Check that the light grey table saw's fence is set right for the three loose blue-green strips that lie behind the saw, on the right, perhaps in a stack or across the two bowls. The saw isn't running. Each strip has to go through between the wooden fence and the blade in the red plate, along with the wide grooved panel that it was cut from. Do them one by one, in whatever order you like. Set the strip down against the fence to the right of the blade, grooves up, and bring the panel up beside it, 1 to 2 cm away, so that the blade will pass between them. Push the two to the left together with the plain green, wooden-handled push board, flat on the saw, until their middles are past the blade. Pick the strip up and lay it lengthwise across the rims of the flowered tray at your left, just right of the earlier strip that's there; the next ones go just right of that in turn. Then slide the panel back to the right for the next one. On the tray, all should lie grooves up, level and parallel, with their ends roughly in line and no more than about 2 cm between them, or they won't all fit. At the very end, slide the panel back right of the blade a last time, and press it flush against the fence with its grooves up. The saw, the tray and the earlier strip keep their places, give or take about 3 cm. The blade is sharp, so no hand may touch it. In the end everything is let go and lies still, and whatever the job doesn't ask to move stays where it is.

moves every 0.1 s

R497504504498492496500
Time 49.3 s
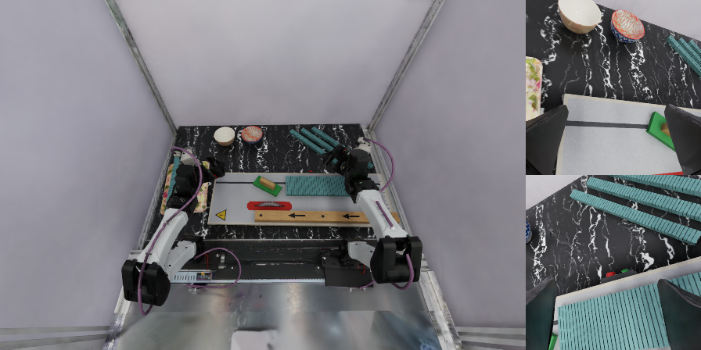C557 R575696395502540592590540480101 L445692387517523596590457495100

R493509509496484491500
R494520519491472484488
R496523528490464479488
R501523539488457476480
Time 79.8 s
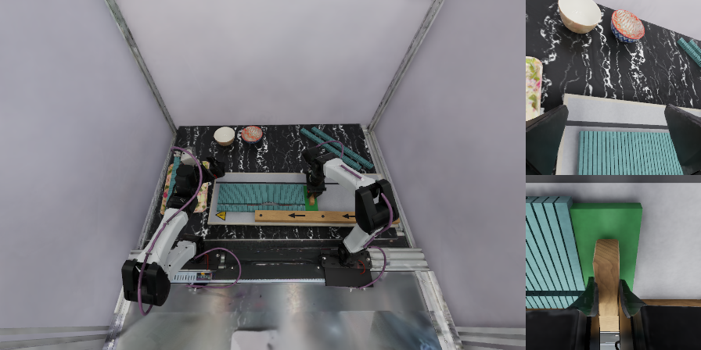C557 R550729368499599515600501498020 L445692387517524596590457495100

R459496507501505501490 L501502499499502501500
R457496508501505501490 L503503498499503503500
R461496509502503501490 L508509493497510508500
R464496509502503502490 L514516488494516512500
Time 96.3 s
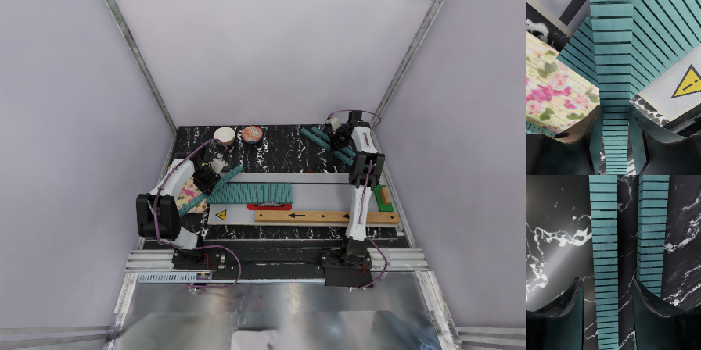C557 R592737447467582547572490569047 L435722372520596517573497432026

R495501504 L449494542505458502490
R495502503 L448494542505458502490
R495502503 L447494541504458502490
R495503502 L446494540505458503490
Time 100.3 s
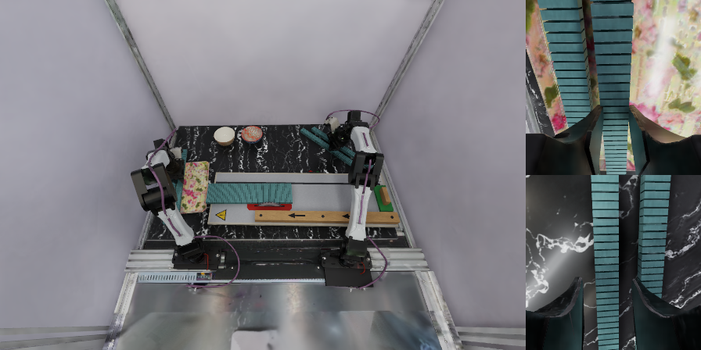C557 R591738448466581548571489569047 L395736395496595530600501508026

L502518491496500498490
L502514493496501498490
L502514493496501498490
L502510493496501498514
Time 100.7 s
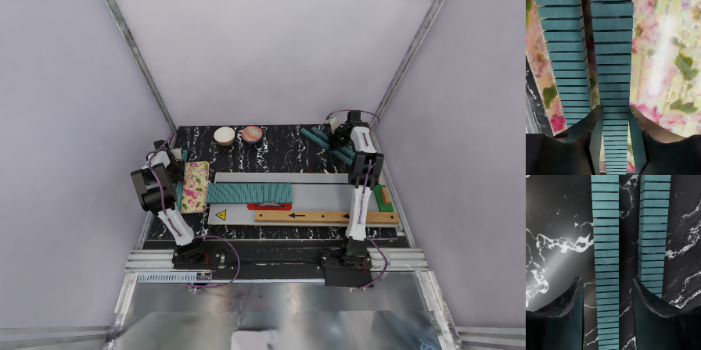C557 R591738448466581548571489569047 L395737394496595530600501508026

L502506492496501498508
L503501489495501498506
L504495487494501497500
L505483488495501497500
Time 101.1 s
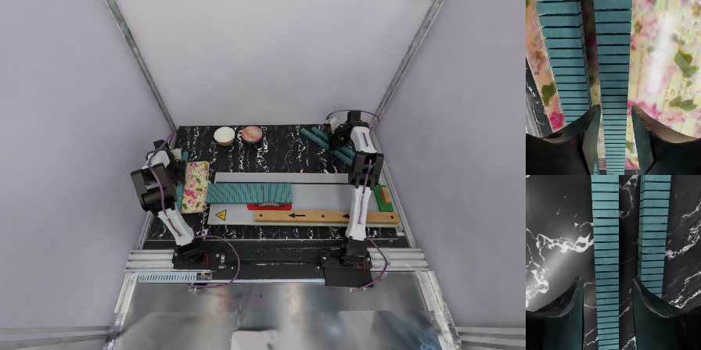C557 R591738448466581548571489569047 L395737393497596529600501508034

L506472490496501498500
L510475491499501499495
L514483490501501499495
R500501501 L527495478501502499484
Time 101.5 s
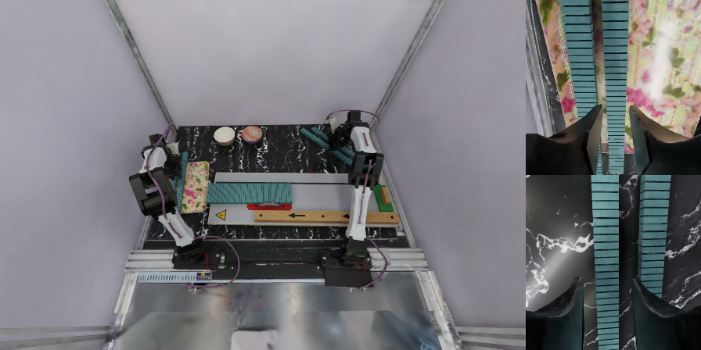C557 R591738448466581548571489569047 L395726394495594534600502508028

R499503503 L539504468500503498487
R498506505 L555512457500503498481
R497509508501501500500 L561512457502503498489
R495510511 L558518462502500498488
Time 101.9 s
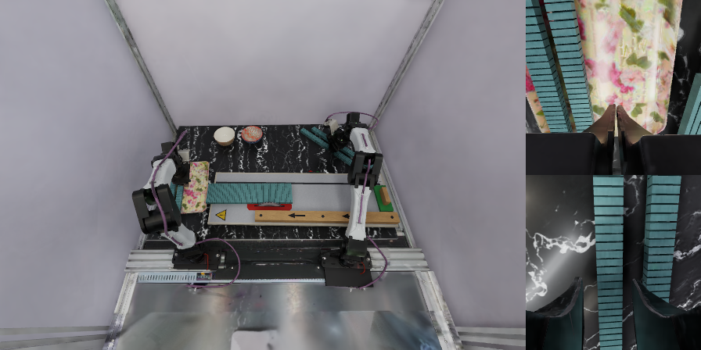C557 R591741447466582546572491569047 L409725383498593536600502503003

R493508515504501500500 L552524468
R492505514504500500500 L537528477497499498500
R492504512504500499500 L526529480493500499500
R495500510503500499500 L512523487494500499500
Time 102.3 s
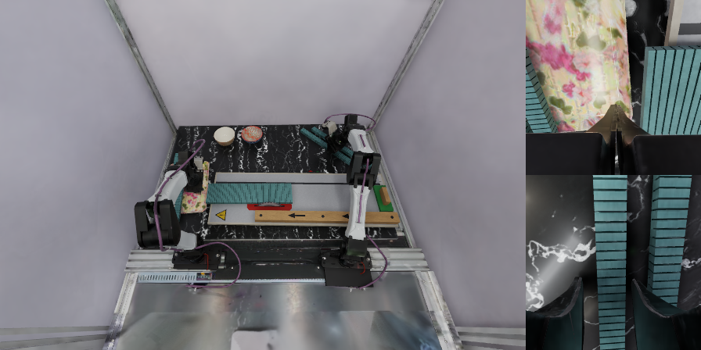C557 R589745449465582546572492569047 L425729375501593538600500498000

R496498509503500499500 L505517491495499500500
R496499508 L502515493495499500500
R497498507 L501514493495499500500
R497498507 L502514493495499500500
R497498507 L502514493495499500500
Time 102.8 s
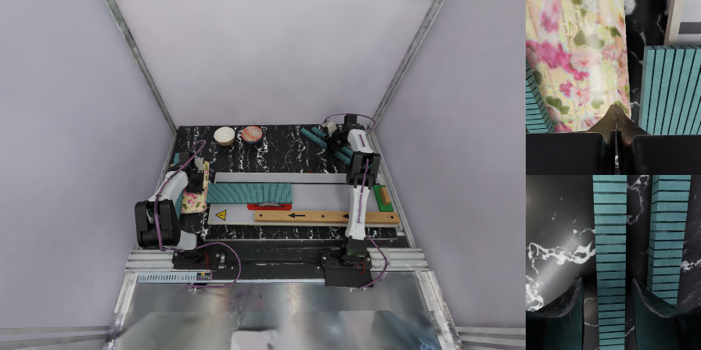C557 R589745449465582546572491569047 L425730375501593537600499499000

R497498507 L502513493496499500500
R497498507 L501511494496500500500
R499499505 L500507497
R501499503 L500502500
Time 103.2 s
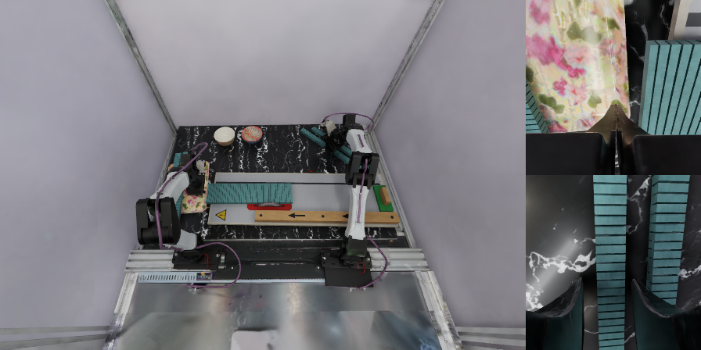C557 R588745451465581547571490570047 L425733373501594534600499500000

R503499501
R503499500
R503499500
R503499499
R503499499
R503499499
R503499499
R503499499
R503499499
R502499500 L505499501500498500500
R502500500 L511500501500496500500
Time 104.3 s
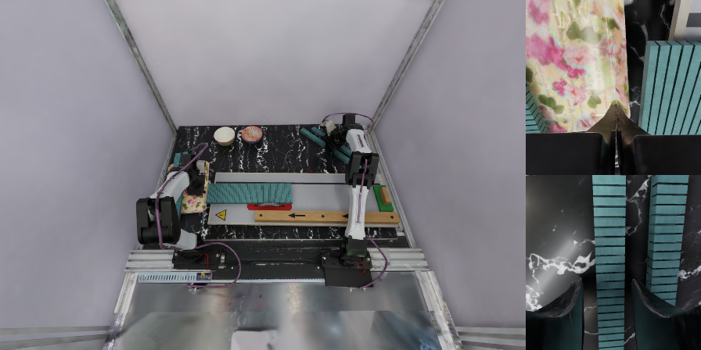C557 R588745451465581548571490569047 L426733373501594533600499500000

L521500502500494500500
L527499503500492500500
L538499502500491500500
L547500501499490500500
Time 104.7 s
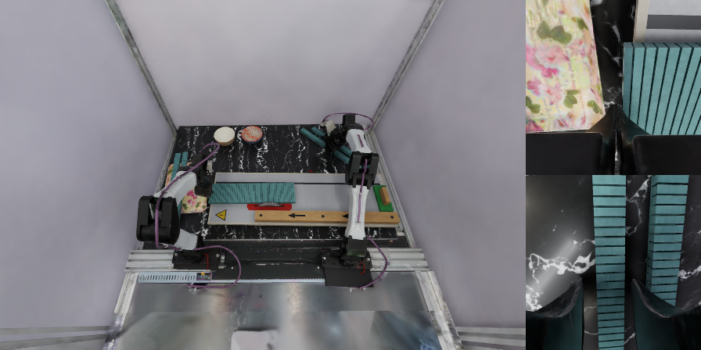C557 R588745451465581548571490569047 L436734373499594533600500502000

L555499501500491499500
L558498501500491499500
L556499500499490499500
L555499501499490500500
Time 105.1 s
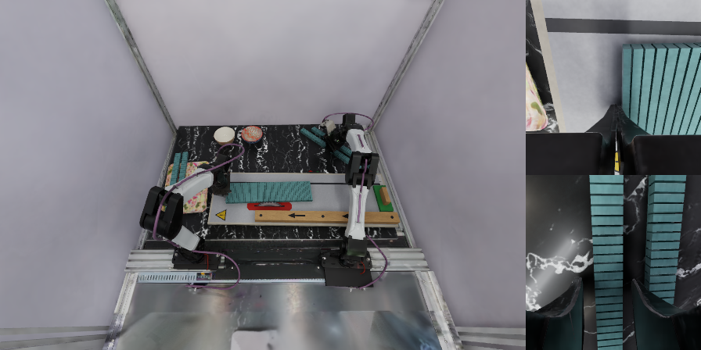C557 R588745451466581548572489569047 L455734374500594534600499502000

L555500500499490501500
L554500499499491501500
L553500499499491502500
L552500499499492502500
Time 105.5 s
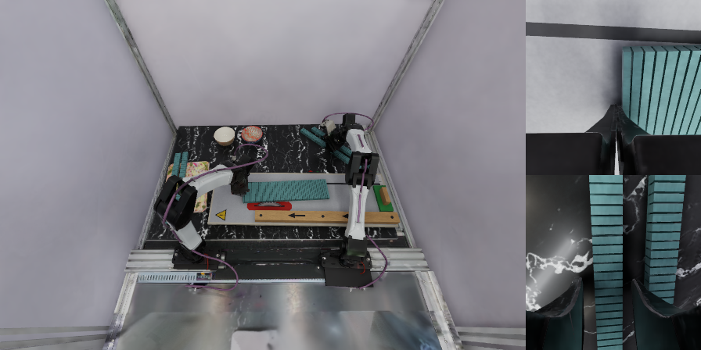C557 R588745451466581548572489569047 L472734374499594534600499504000

L551501500498492503500
L550501499498492503500
L549501499498492503500
L548501498498493504500
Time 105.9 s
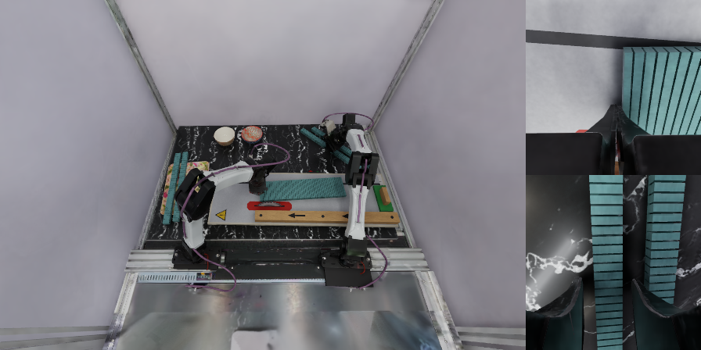C557 R588745451466581548572489569047 L492734375498594533600499507000

R499500499500500501482 L547502497497493505500
R499500499500500501482 L546502498497494506500
R499499500500500501469 L546502498498494505500
R499500500500500501481 L544502499498495505500
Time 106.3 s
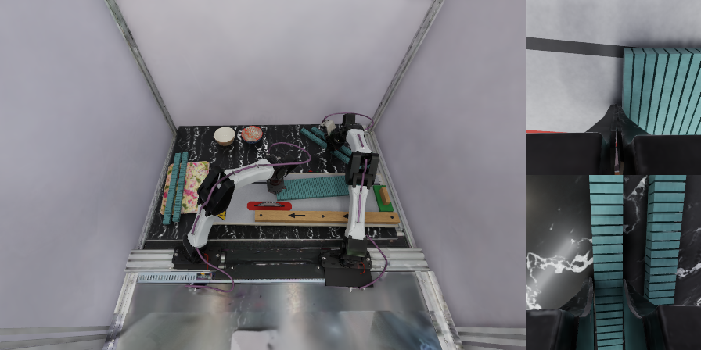C557 R588745451466581548572489569028 L513734377498594533600499509000

R498496498500500501485 L535503500499496504500
R498493496500500501485 L526502501499497504500
R497488492499498501485 L507501500500498504500
R496482487498497501490 L494498502500499504500
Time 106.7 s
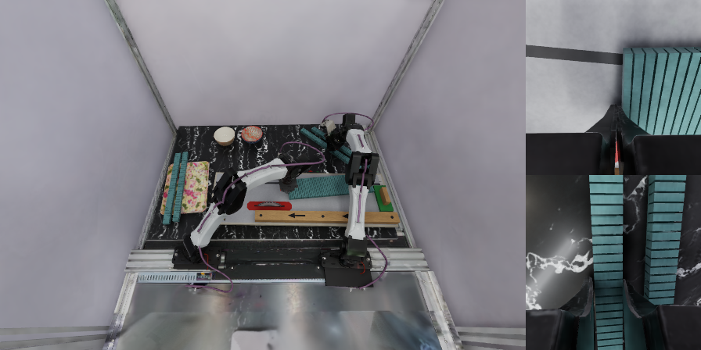C557 R588745451466581548572489569028 L525734378499594533599497510000

R493466477496495502490 L484493501499501504500
R489451467495492502490 L480489502499503504500
R485430459499486501490 L468476503500510503500
R482412458504481501490 L456464505500517503500
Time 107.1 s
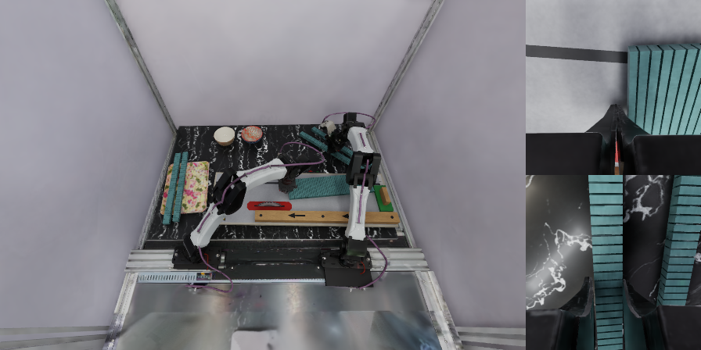C557 R587738442464585539568495574028 L521734377498595532600500505000

R479413451509476501490 L440452506502532502514
R476425445511473502490 L435443508503545499505
R472450426508470502490 L429451501503555499507
R471468416505468503490 L429461496503562500500
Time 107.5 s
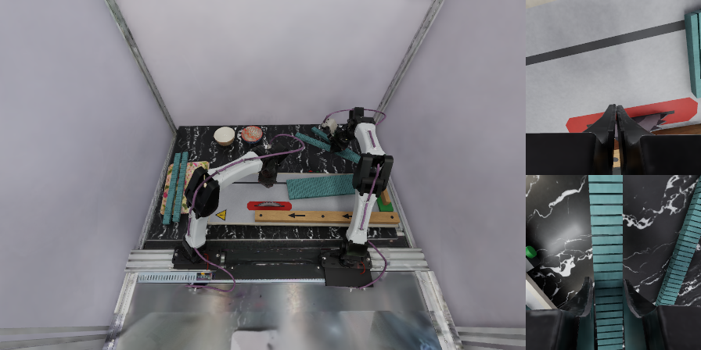C557 R582720425456583534549491586028 L501719378509594531596500471004

R471478410504468503490 L430479488501564502511
R472479409504469503490 L431492483499566503509
R475482408505472504490 L435498480498566503516
R477484408505474504490 L437500479498567502510
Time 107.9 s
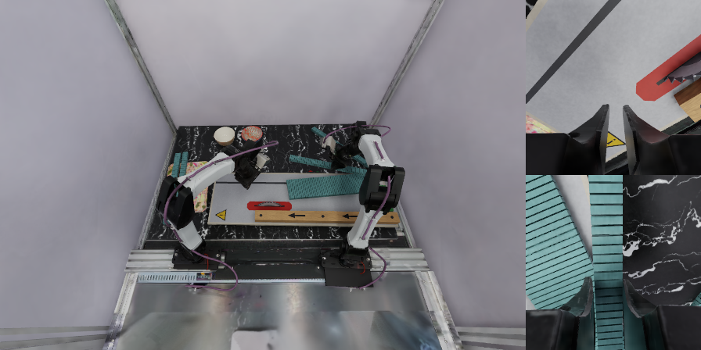C557 R576717401449583522528492596028 L481716374520595523572502430016

R480491407504477504490 L438499478498566502516
R482497407503480504490 L438499475497565502509
R486504417504483504490 L442499475496558501514
R488507426504486503490 L447500476496551501508
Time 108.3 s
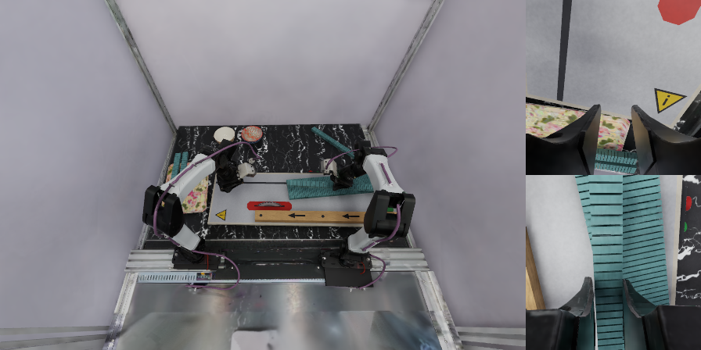C557 R573716371446583514507488599028 L459715371526596509520503402036

R490515449505490503490 L462501482496535500508
R492523466504494504490 L475501487497521499500
R492527478500497505490 L489501489496511498500
R493526485497500505490 L496501489496506498500
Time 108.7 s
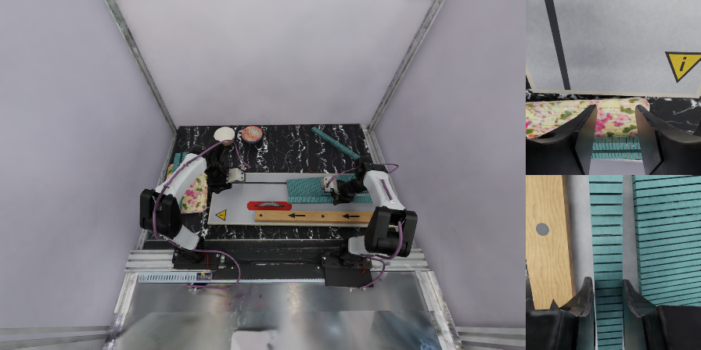C557 R572723358445583510501489599028 L451715371525597504500504400041

R493515492498500505490 L499501487495504497500
R494508495499500505490 L499501488495502497500
R494503496499500505490 L499500487495502497500
R493503495499500505490 L499501487495501497500
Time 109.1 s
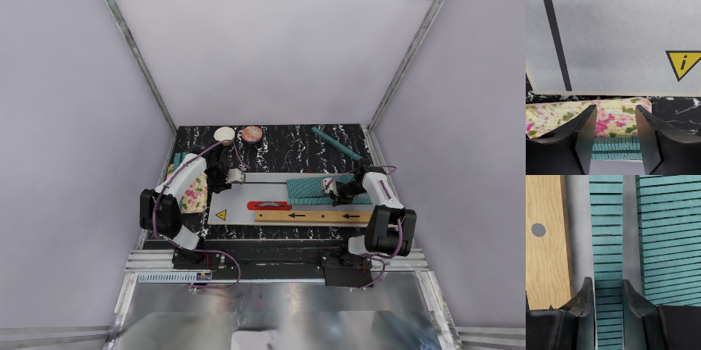C557 R572725359445583510501488599028 L451715371525597504498505400041

R493502494499500505490 L499500488495501498500
R493502494499500505490 L500500491497500498500
R494501494499500505490 L500499495
R496500497499500503490
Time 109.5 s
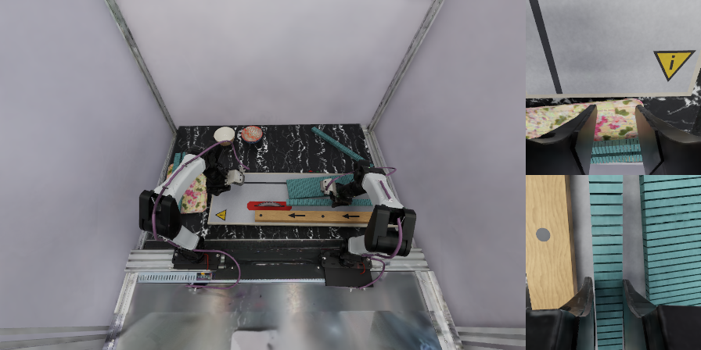C557 R571726358443582510501489599028 L451715368528596500497501400041

R497499498
R498499498
R499499498
R499500498
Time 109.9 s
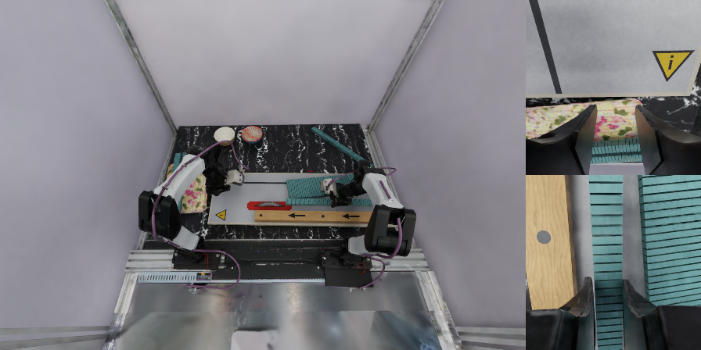C557 R570726358442581510502489599028 L451715367528596500498501400041

R500500498
hold
hold
hold
hold
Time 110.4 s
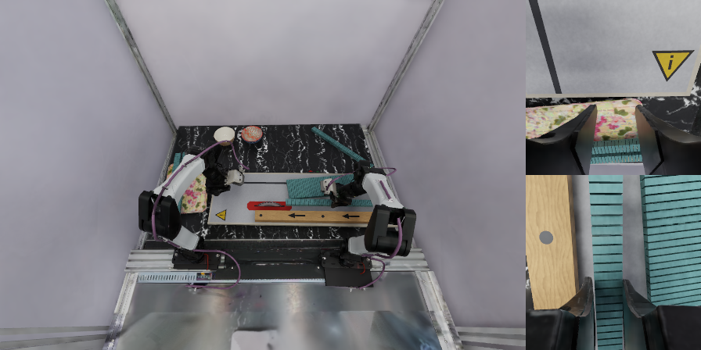C557 R570726357442581509502490599028 L451715367528596500498501400041

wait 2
R501506503501500500490
R502513505502500500490
R503520505
R503524507
R503522506
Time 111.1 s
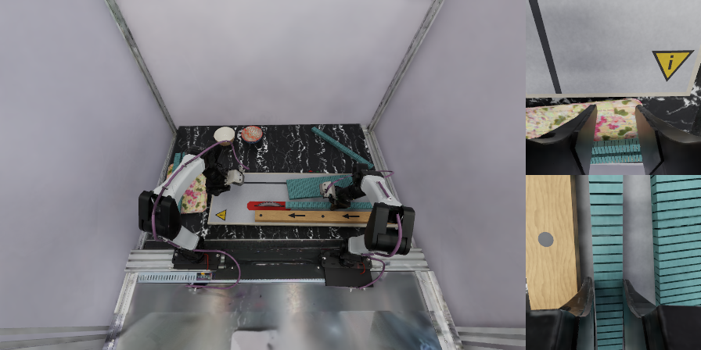C557 R570731356441581508501491600028 L451715367528596500498501400041

R503519506502501500490
R503510505
R503504504
R503500502500502499514
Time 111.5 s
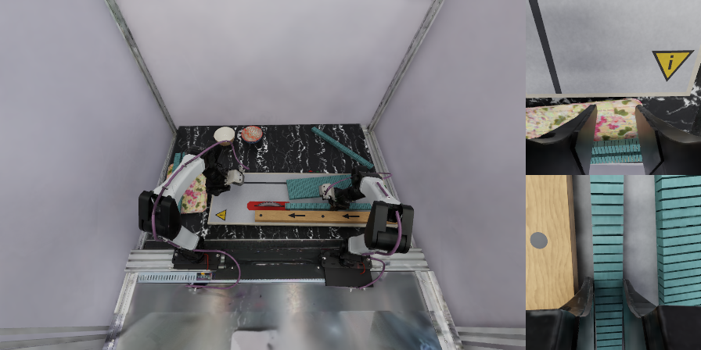C557 R570733356442581509501490599028 L451715367528596500498501400041

R503499500498502498508
R504492498497503497507
R504485496495503495500
R504479502495503494493
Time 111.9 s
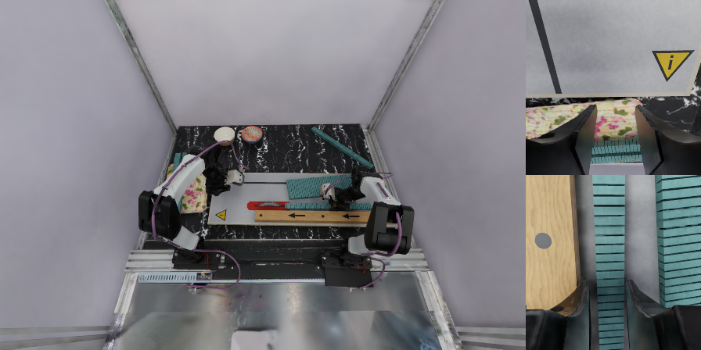C557 R570731356442581508502491600034 L451715367528596500498501400041

R505476509495503493493
R504483525500502494474
R503491536503502495478
R504509530502502496477
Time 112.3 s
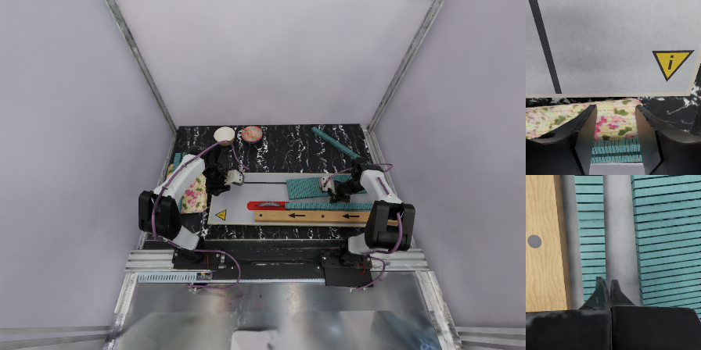C557 R570726360443582508502491600006 L451715367528596500498501400041

R505520524502501496493
R506524515502501496500
R505526507501501496500
R504519500499501496500
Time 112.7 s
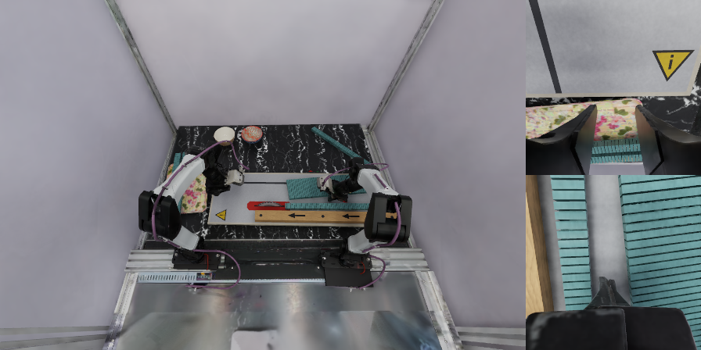C557 R570732364443582509502491600000 L451715367528596500498501400041

R504509498499501496500
R504504496499500496500
R504503490499500496500
R504503484499500496500
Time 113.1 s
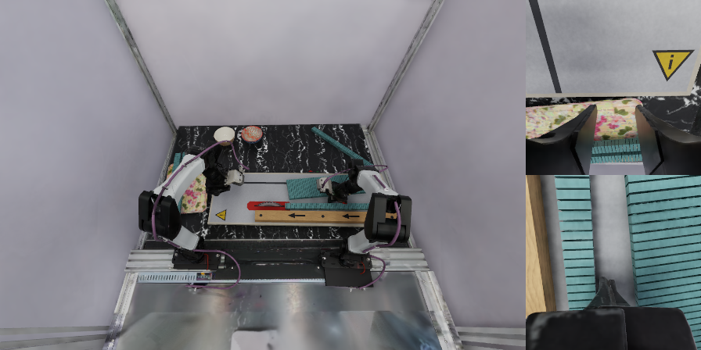C557 R569733362443582508502491600000 L451715367528596500498501400041

R504503480499500496500
R504503479499500496500
R504504478498500496500
R505504483498501496500
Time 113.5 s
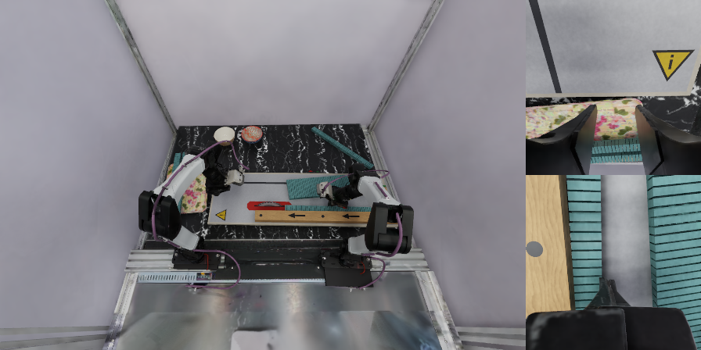C557 R569732357443582510502489599000 L451715367528596500498501400041

R505504489498501496500
R505504496495501497500
R505505500493502497500
R505497502491502497500
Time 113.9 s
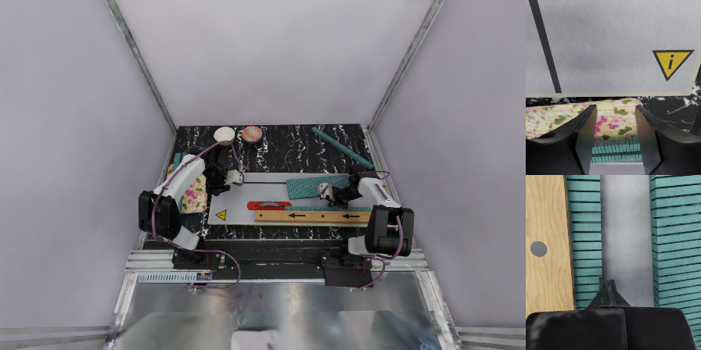C557 R569732357443582509501489599000 L451715367528596500498501400041

R505488504491503497500
R508476513494508495514
R511469522497513494506
R513476535496527493514
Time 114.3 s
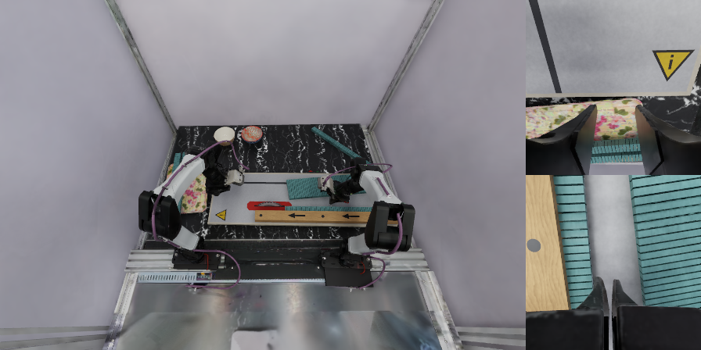C557 R570725361444582510508493599007 L451715367528596500498501400041

R514485544494540493506
R514496551490552493527
R515500558490560492519
R516499563491563491531
